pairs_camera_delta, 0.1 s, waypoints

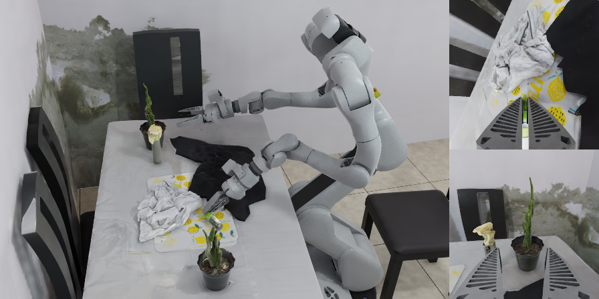R -194 -136 2212, -97 21 15, 1 -56 83, 94. L -67 232 1885, -72 65 24, 52 26 82, 9. Camera 1294, 0 -83 -56

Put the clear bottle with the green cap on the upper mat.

R: position x=+0 y=-1 z=+0 rotation rx=-0.1 ry=-0.2 rz=-0.5 grip=-1 | L: position x=+3 y=+0 z=+8 rotation rx=+1.0 ry=+0.2 rz=-0.5 grip=-6
